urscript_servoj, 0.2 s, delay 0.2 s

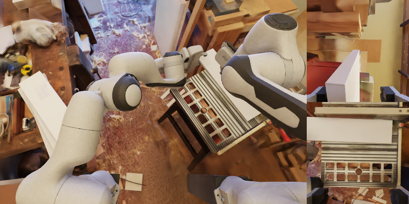R joints 7 -22 6 -146 2 123 113, 400 -215 265, -1 -1 -100, -84 -55 1, 77. L joints -9 76 -35 -65 -97 142 105, 676 -191 19, 30 -95 -10, 5 -9 99, 59. Camera 72 62 852, 37 2 -93, 4 -100 0
servoj([0.1255, -0.3885, 0.0960, -2.5413, 0.0405, 2.1510, 1.9667]) # right
rq_move(4) # right
servoj([-0.1507, 1.3277, -0.6143, -1.1284, -1.6877, 2.4791, 1.8245]) # left
rq_move(62) # left

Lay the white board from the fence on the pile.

rq_move(0) # right
servoj([-0.1408, 1.2951, -0.6020, -1.1795, -1.6816, 2.4772, 1.8077]) # left
rq_move(61) # left
